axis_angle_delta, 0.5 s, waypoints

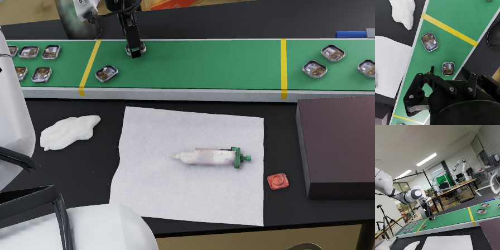R 685 77 69, -3 1 -100, 93 38 -2, 85. Camera -123 -204 748, 63 14 -76, 9 -99 -11

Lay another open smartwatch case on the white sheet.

position: 0.6 -0.3 -0.7; rotation: -0.39 -0.62 0.68 2.2; gripper: 8.6
